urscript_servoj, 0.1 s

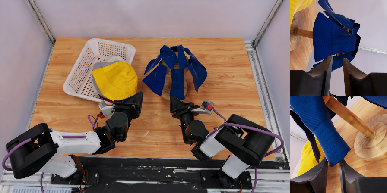R joints 50 93 12 88 42 46, 297 -101 144, 99 13 7, 14 -62 -77, 19. L joints -58 78 23 46 -47 -105, 283 49 189, 98 -17 -10, 13 14 98, 19. Camera -161 -6 962, 50 3 -87, 3 -100 -2
servoj([0.8757, 1.6306, 0.2034, 1.5397, 0.7390, 0.8012]) # right
rq_move(198) # right
servoj([-1.0139, 1.3574, 0.4068, 0.8110, -0.8288, -1.8296]) # left
rq_move(199) # left

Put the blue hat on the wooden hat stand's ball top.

servoj([0.8786, 1.6321, 0.2003, 1.5610, 0.6859, 0.8078]) # right
rq_move(196) # right
rq_move(196) # left
